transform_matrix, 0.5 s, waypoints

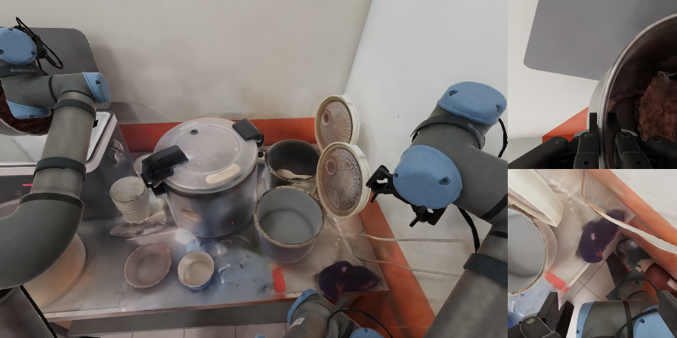R 241 -352 489, 7 -6 -100, -73 -69 -1, 88. L 710 703 625, 56 72 -41, -9 -44 -89, 11. Camera -81 -9 999, 68 -5 -73, -5 -100 1
right matrix: 0.684 -0.727 0.067 0.241 -0.725 -0.687 -0.056 -0.352 0.087 -0.011 -0.996 0.489; gripper: 0.088
left matrix: 0.825 -0.089 0.559 0.710 -0.535 -0.443 0.719 0.703 0.183 -0.892 -0.413 0.625; gripper: 0.011

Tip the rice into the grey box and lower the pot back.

right gripper: 0.087
left matrix: 0.815 -0.033 0.578 0.710 -0.575 -0.154 0.803 0.717 0.062 -0.988 -0.144 0.618; gripper: 0.000
